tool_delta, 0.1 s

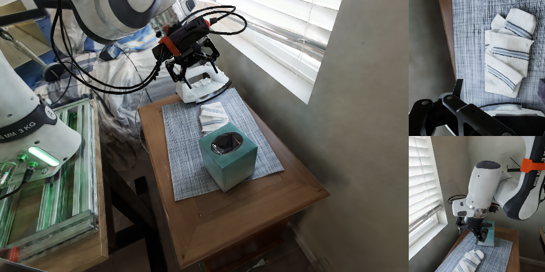R -46 338 533, 33 94 2, -92 33 -20, 87. Camera 531, -10 74 66, 99 13 0

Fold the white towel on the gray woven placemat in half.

R500500500499502498501
